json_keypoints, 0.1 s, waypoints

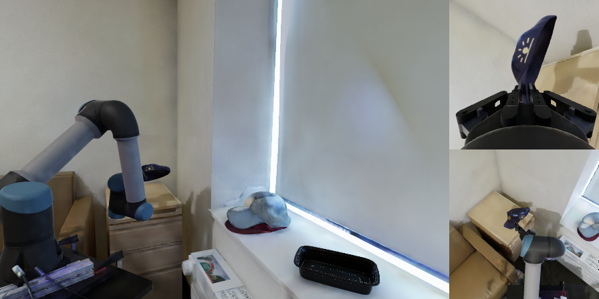R 627 234 176, 86 50 -13, 17 -51 -84, 12. Camera -382 -807 506, 88 45 -13, 46 -89 2
{"arm": {"points": [524.4, 174.3, 191.4, 624.5, 242.3, 189.7, 630.0, 226.0, 162.8]}}

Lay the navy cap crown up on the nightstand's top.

{"arm": {"points": [559.4, 233.6, 171.1, 659.2, 300.5, 164.3, 662.9, 290.4, 147.4]}}
